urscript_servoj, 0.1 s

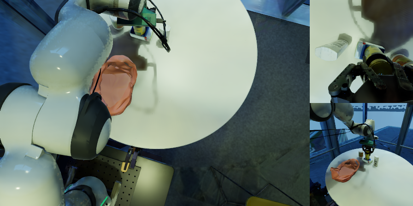R joints -1 46 3 -80 -2 124 -11, 725 12 101, -2 0 -100, -25 97 0, 50. Camera 315 -186 921, 14 4 -99, 30 -95 0
servoj([-0.0174, 0.8017, 0.0499, -1.4037, -0.0364, 2.1562, -0.1993])
rq_move(109)

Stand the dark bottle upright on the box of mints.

servoj([-0.0178, 0.8063, 0.0499, -1.4143, -0.0376, 2.1920, -0.2006])
rq_move(162)
